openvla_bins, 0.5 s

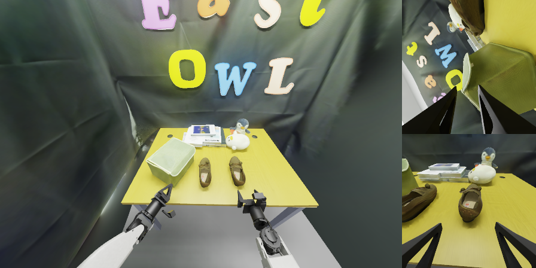R 253 320 619, -4 -43 90, 100 -3 3, 89. L -171 288 614, 45 -53 72, -51 51 69, 36. Base. Camera 739, 0 -79 -61

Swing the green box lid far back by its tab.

128 128 128 128 128 128 253 139 103 151 132 138 136 101 128 128 128
